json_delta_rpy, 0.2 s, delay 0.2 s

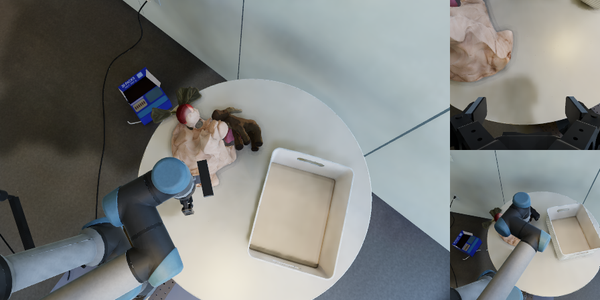R 335 -6 305, 1 1 -100, -67 -75 -1, 85. Camera 302 -170 1263, 20 15 -97, 59 -81 0

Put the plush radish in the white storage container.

{"arm": {"position": {"x": 19.1, "y": 17.5, "z": -12.3}, "rotation": {"roll": 0.0, "pitch": -0.1, "yaw": -3.2}}}
